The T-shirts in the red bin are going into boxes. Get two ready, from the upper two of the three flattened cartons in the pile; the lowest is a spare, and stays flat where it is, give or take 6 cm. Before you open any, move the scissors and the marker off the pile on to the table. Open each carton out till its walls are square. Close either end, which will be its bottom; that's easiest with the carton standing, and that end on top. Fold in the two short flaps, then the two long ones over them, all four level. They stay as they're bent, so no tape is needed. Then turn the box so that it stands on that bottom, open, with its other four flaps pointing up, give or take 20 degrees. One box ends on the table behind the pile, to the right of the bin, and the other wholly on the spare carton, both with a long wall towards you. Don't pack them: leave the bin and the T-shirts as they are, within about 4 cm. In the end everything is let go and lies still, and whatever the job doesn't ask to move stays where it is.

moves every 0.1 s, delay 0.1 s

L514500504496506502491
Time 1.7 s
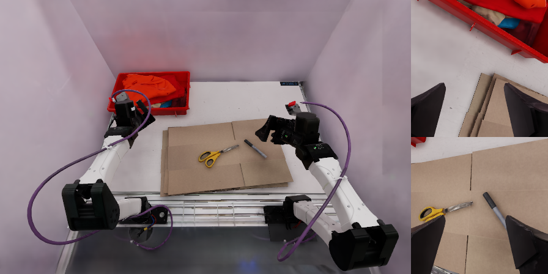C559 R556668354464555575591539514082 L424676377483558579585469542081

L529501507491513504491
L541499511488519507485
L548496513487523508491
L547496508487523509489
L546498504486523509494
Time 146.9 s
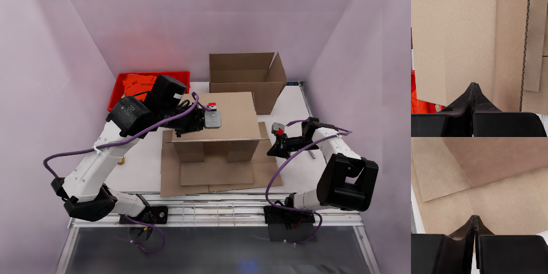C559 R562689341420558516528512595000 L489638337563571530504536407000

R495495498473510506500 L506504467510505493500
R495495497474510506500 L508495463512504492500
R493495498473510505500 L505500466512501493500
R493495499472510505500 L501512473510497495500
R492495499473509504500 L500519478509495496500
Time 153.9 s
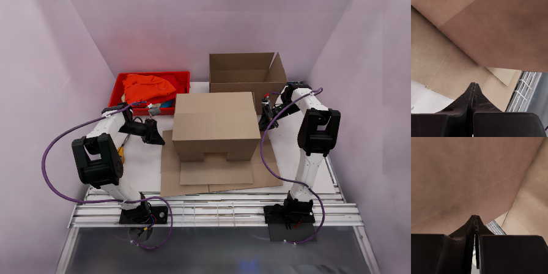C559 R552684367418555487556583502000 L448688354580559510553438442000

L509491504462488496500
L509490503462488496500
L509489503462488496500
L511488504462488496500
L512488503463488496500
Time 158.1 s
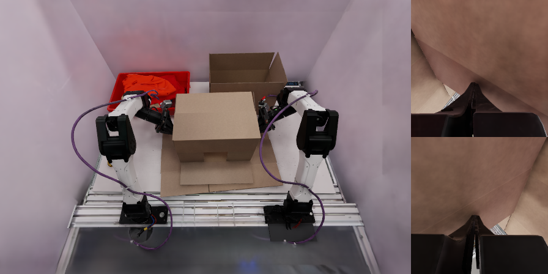C559 R548687365419557486558581498000 L462685364582556490556418507000

R489490502504499503500 L507495500504501499500
R489491502504499503500 L507495500504501499500
R490491501503499504500 L507495500504501499500
R490492500501499504500 L507495500503501499500
R491493499500500504500 L507494499
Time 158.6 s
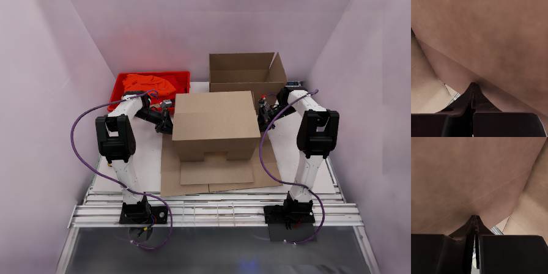C559 R548686366420559488559581501000 L462686364582557492557418505000

R491493499500500504500 L507494499
R491493499500500504500 L507494499
R491493499499499504500 L507494499
R491493498499499504500 L507494499
R491493498499499504500 L507494499
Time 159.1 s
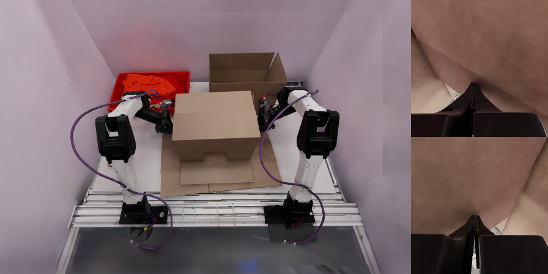C559 R548686366420559488559581501000 L462686364582557492557418505000

R491493498499499504500 L507494499
R491493498499499504500 L508494499
R491493498499499504500 L508494499
R491483489507499505500 L508484490510501498500
R491473480516499505500 L508474481518501499500
R491466471523499505500 L508468471525502499500
R492462471528499505500 L508463470529502498500
R492467473530498505500 L509467471530502497500
R493475474529498506500 L510474471530502497500
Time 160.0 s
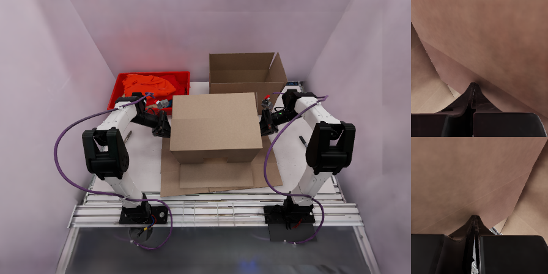C559 R547677355421561503560577521000 L462677354580560507560422484000

R493482473528498506500 L510480471529503496500
R494484473529497506500 L511481471530503496500
R494484473530497507500 L511482470530504495500
R494484473530496507500 L512483469531505495500
R494487471529496507500 L512485467530505495500
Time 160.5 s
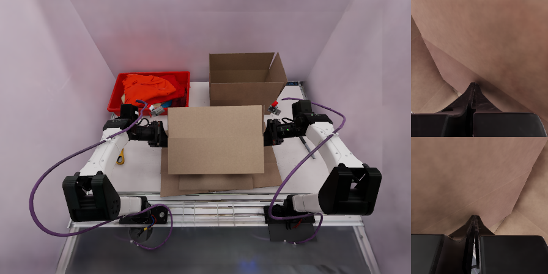C559 R547673341422558523561564546000 L462674340578556528562433459000

R494489468529496507500 L512488464529506495500
R494487474529495508500 L511488471529506495500
R494484482529494508500 L511486478529507495500
R493474497529493508500 L511477493529507496500
R493466506529492508500 L511469504529507496500
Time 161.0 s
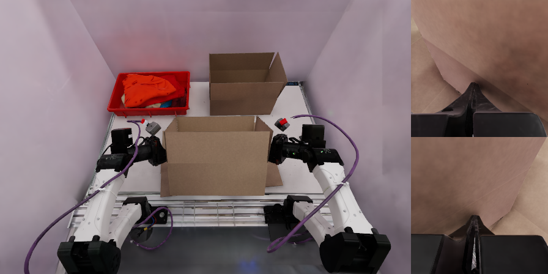C559 R548672330423548542563544564000 L462672329578544545563453438000

R494462521530492508500 L512465521530507496500
R495463530531491508500 L512467533530507497500
R495471536531490507500 L513475540530507497500
R495477537531490507500 L513481542531506497500
R495482534532490506500 L512487540532506498500
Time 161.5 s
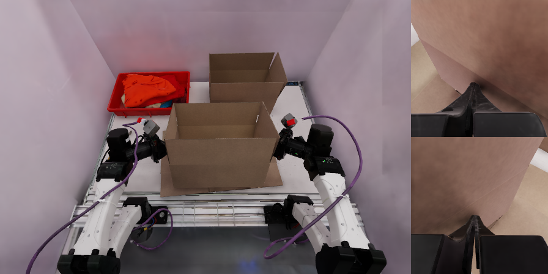C559 R550665341424532557564519574000 L464665339579527554560476424000

R494485531533489505500 L512488538534505498500
R494495527526489505500 L511495535529505498500
R494503524520489504500 L511505532523505498500
R493515517513489503500 L510515525517505498500
R493523510510490503500 L510521519513505498500
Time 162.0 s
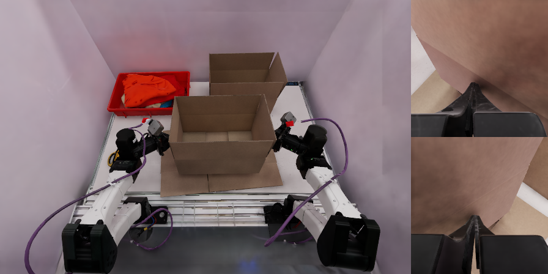C559 R551671353424519562563504577000 L466673352580516558560490420000

R492525504509490503500 L509522511512505499500
R492525501508491502500 L509517507512505499500
R492511498508491502500 L509505504512505499500
R492506497508491502500 L509501503512505499500
R492504496508491502500 L509499502512505499500
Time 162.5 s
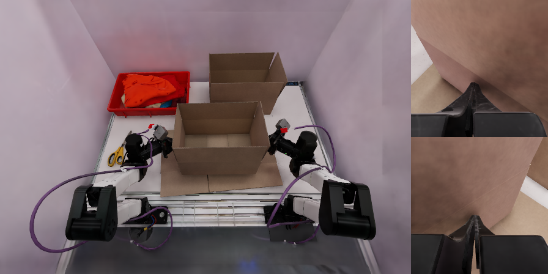C559 R551682355423516562563502578000 L466686354580515558560492420000

R491505495505491502500 L508499501509505499500
R491503493503491502500 L508497499508505499500
R498497493502491502500 L502492499507505499500
R503496492502491502500 L496492498506505499500
R507497492501491502500 L492492497505505499500
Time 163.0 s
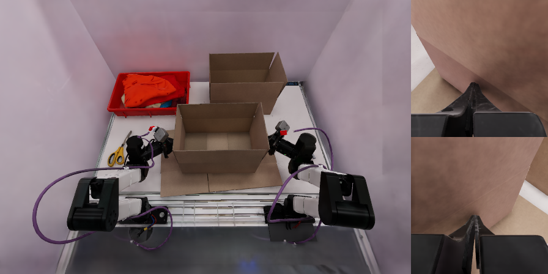C559 R551684355422514560561499579000 L466687355581512558559495419000

R507498495501493501500 L492493499505504499500
R510499500501497501500 L491494501505502500500
R513499504 L489494503505500501500
R517498507 L486495505505499501500
R519498509502502499500 L484495507504498501500
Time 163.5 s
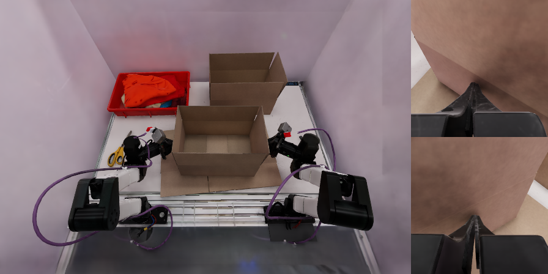C559 R551683351416512553553502584000 L465686352585510552553493415000

R521499512502504498500 L482496508504496502500
R520500513502504497500 L483496509504495502500
R517500513502505497500 L485496510504495502500
R515501513502505497500 L487496511504495502500
R514501513502506498500 L488497512504495503500
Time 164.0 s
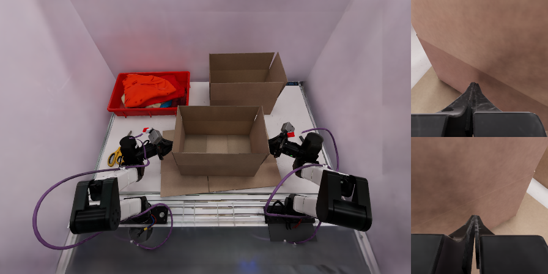C559 R553683350414511551551503586000 L463685351586509550551493414000

R514500514503506498500 L489497512504494503500
R515499514503506498500 L489497513504494503500
R513499513503505498500 L488496514504493502500
R509499510503504498500 L489496513504494502500
R504500506502503498500 L492497511503495502500
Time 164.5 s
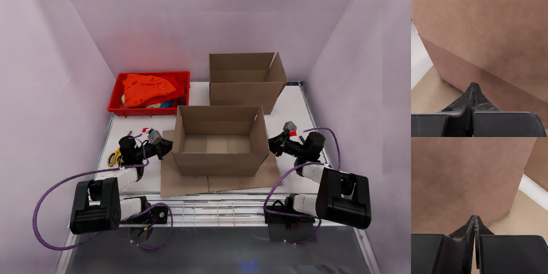C559 R556683352416511553554502584000 L462685352585509552552495415000

R502501503 L495498508502497501500
R502501502 L498500504
L499501502
hold
hold
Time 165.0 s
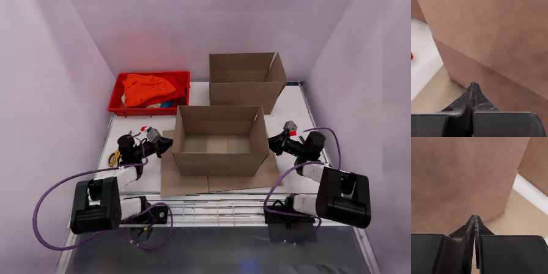C559 R557683353418512555556499583000 L460684354583509555555497417000

hold
hold
hold
R515489493498499499514 L484489492498500502514
R531479486497499497509 L468479486497500503509
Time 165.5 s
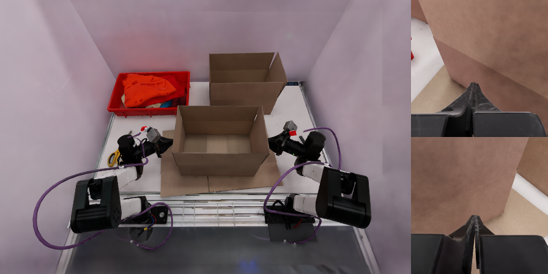C559 R558683353418512556556500583000 L459684355583509555556497417001

R532470483495499494525 L468471482495501507526
R519473476491496493516 L481473476492504509516
R506483468484494493531 L498487470484507509532
R503483465481495493520 L501497467479506508520
R505476465482496491532 L498496466479504509532
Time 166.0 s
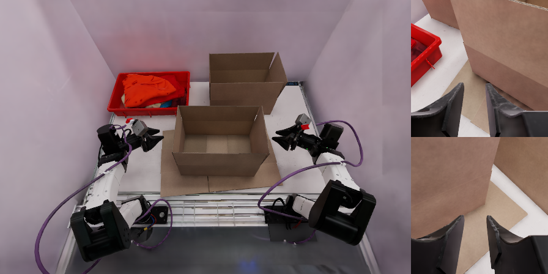C559 R569672353422521558558492581043 L448669354579519558558506419044

R506474465482497489520 L495492467480503510519
R505477465480497488532 L495493468481502511532
R504481465479498489519 L495494468481502511520
R499494470482498494514 L499501472483502507514
R496505475485498499500 L501507476487502503500
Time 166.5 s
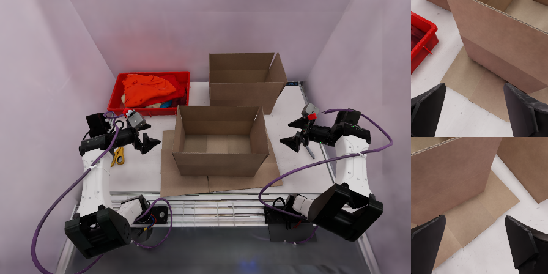C559 R573659348427542554556490582080 L444660349575538554557506418081

R495510482488499503500 L504511481489501500500
R496507489492499504500 L504510485492501499500
R497503494494500504500 L504507489494501498500
R497502496496500504500 L505505490495501498500
R497501497497500503500 L504504492496501498500
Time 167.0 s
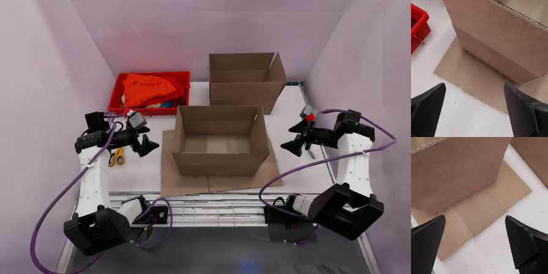C559 R572661343426546550555497584080 L444662345575543551556501417081

R498499499 L503503494497501498500
L503502496
L502501498
hold
R499498501
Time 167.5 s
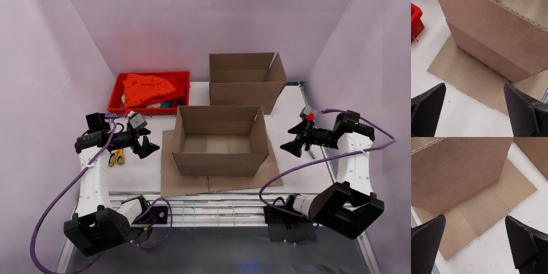C559 R572662343426546549555500584080 L444663344575544550556498417081

R499498501
R499498501
R499498501
R499498501
R499498501
R499498501
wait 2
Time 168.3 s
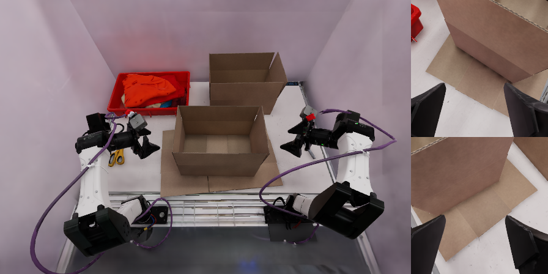C559 R572661343426546549555500584080 L444663343576543549556497417081

hold
hold
hold
hold
hold
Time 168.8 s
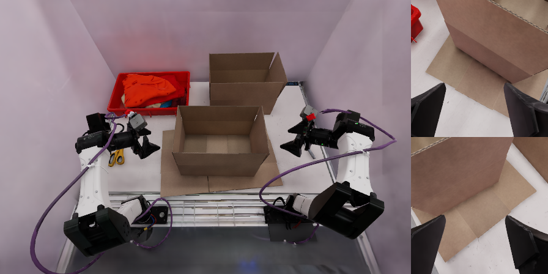C559 R572661343426545549555499584080 L444663344576543549556497417081

hold
hold
hold
hold
hold
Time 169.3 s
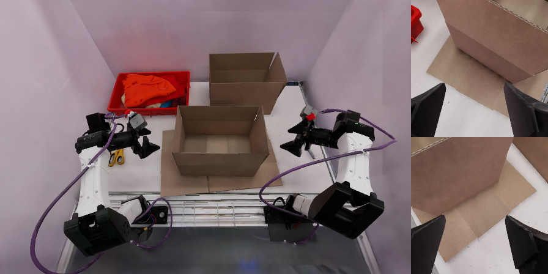C559 R572661343426545549555499584080 L444663344576543549556498417081

done
